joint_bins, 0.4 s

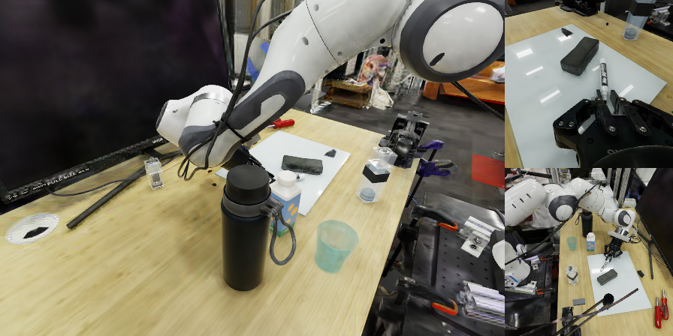R joints 16 65 -2 -63 -25 85 -28, 572 23 18, -52 -59 -61, -75 66 0, 23. Camera 301 555 448, 44 -70 -55, -83 -56 5

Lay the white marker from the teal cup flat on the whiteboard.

128 112 128 117 127 125 127 124
